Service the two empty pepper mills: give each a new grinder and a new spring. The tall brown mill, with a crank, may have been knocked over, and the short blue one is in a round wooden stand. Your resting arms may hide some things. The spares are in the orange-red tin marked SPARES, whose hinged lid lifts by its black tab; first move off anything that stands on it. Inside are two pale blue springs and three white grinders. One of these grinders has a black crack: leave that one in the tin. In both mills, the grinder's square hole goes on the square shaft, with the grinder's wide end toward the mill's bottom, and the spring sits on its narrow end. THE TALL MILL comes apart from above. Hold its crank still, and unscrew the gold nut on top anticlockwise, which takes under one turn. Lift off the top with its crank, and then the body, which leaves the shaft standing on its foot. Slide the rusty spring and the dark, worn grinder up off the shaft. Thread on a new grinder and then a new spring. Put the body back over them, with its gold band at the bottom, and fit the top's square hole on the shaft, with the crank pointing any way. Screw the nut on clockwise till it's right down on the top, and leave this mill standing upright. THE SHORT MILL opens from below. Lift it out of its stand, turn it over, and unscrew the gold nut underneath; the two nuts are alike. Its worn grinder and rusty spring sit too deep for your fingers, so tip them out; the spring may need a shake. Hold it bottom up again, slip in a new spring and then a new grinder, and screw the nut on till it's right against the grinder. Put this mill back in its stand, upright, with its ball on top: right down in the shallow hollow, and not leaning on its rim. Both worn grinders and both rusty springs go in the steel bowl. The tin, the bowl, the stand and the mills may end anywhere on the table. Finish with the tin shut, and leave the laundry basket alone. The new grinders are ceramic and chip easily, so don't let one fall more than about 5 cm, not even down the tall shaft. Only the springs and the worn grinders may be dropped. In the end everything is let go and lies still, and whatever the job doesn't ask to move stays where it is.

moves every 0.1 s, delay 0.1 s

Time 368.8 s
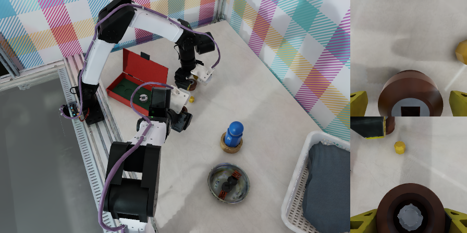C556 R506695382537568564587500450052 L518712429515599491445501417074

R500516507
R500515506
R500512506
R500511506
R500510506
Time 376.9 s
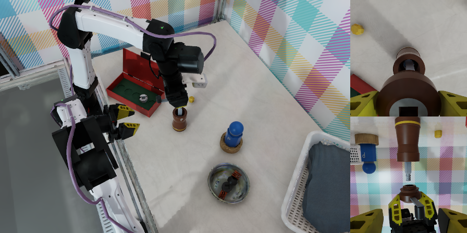C556 R470683368588531537461500592050 L506676383523597501515497401051

L500502498501501501490
L499505497
L499504497
L499502497
L499501498
L498502499
L499501499
L499501499
hold
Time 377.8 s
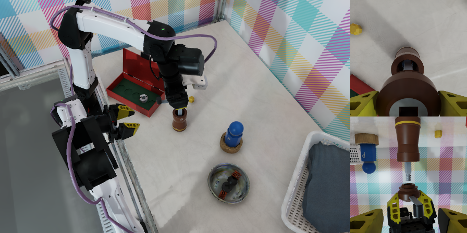C556 R470683368588531537461500592050 L506676382523597501514498401051

hold
L499501501
L499501501
hold
hold
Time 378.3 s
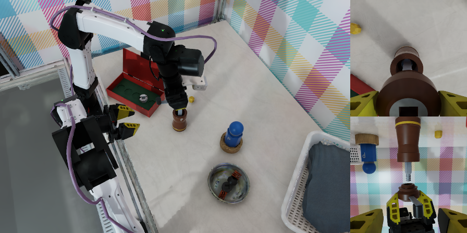C556 R470683368588531537461500592050 L506677382522597501513498401051

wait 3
L500505500500500502490
L501510500501500504490
L501514500501500505490
L501516500501500505490
L500513500500500503490
L500512500
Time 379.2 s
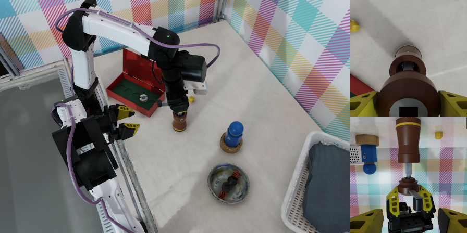C556 R470684368587532537461500592050 L506681382518598503514501401051

L501513500
L502513500
L502513500
L502512500
L502509500
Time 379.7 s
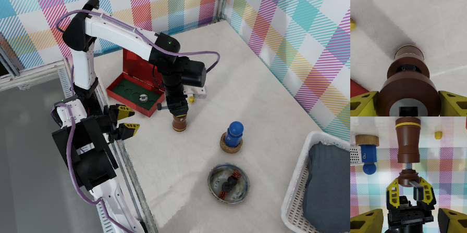C556 R470684368587532537461500592050 L506687382517598503514501401051

L502509500499492500490
L502508500499484500490
L501507500499486501490
L500508500499482501490
L500508500499478501490
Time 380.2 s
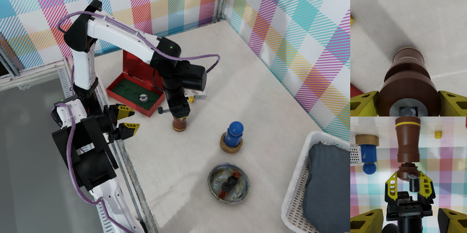C556 R470683368587532537461500592050 L506690382517599505525501403051

L500506500499482500490
L500504500499488500490
L499502500499494500490
L500501499500496500490
hold
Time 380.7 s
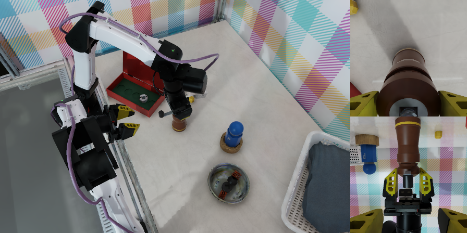C556 R470683368587532537461500592050 L506691382515599507539500408051

hold
hold
hold
hold
hold
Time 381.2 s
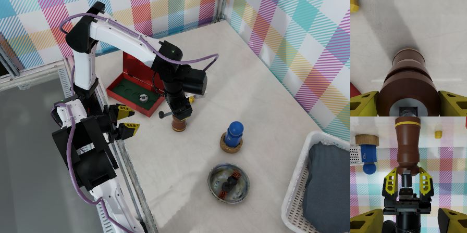C556 R470683368587532537461500592050 L506691382515599507541501409051

hold
R514501505501504500500 L500499500499501500524
R528501510501509500500 L500499500499501500524
R530501511501510500500 L500499500500501500516
R530503513501508500500
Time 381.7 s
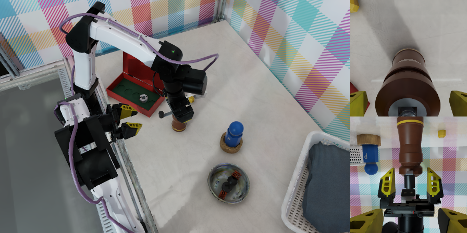C556 R474683369589532533465499594050 L506691382515599507541501409074

R523507513499504499500
R513509510 L498484499
R506508507 L495470498
R502506504 L501464498499496500500
R501505503 L502466500498491502500
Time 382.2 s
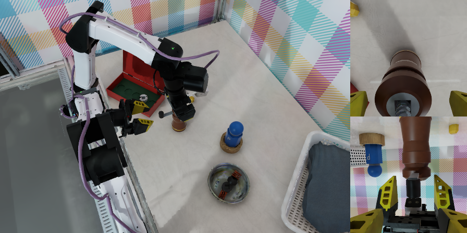C556 R482684372590533528471498596050 L508685381519598506540498408074

R502504503 L508480507498483505500
R502504503 L512496514497477509500
R502504502 L513507523497473510500
R502504502 L513510531496471510500
R502504501 L511508536495470509500
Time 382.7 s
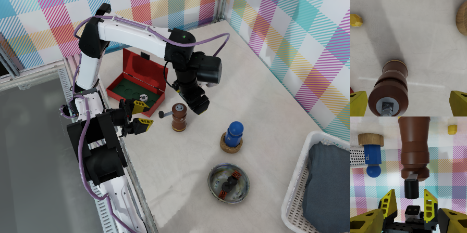C556 R482684372590533529470498595050 L518681384515599507560496420074

R501503501 L510508537494470507500
R500504501 L505512538494470507500
R500504501 L501517538494471508500
R500504500 L498522537493471507470
L495525536493472506470
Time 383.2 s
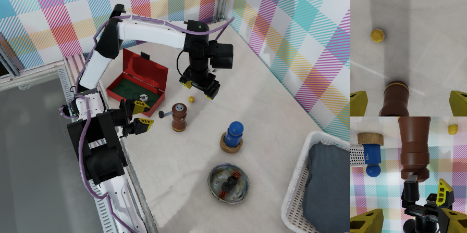C556 R482685373591532528470499595050 L524686400508599507584496447060

L494520525494479505485
L492524520495481504500
L492526515495483503500
L489528515495483504500
L492521515496485502500
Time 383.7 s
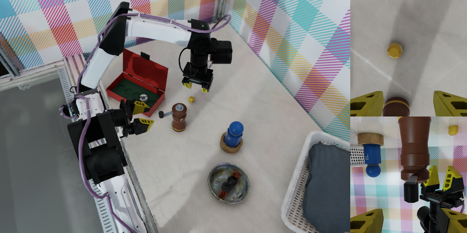C556 R482685373591531528470499595050 L521694408503600504594499465045

L495516512496487500500
L495515507497490500500
L495513505497492500500
L495509504497494500500
L495508505497494500500
